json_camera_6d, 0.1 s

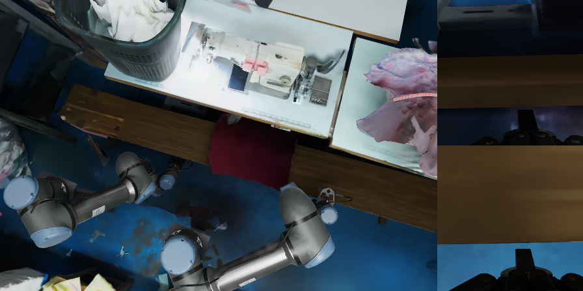R 503 286 1725, 14 -3 99, 95 27 -13, 0. L -216 27 2059, 20 -58 79, 96 27 -5, 0. Camera 2155, 0 -20 -98
{"right": {"position": [0.503, 0.286, 1.725], "rotation": [0.266, -0.962, -0.062, 0.954, 0.272, -0.127], "gripper": 0.000}, "left": {"position": [-0.216, 0.027, 2.059], "rotation": [0.189, -0.766, -0.615, 0.961, 0.274, -0.046], "gripper": 0.000}}

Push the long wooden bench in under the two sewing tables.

{"right": {"position": [0.503, 0.285, 1.725], "rotation": [0.267, -0.962, -0.061, 0.954, 0.273, -0.126], "gripper": 0.000}, "left": {"position": [-0.210, 0.028, 2.058], "rotation": [0.188, -0.765, -0.617, 0.960, 0.274, -0.048], "gripper": 0.000}}
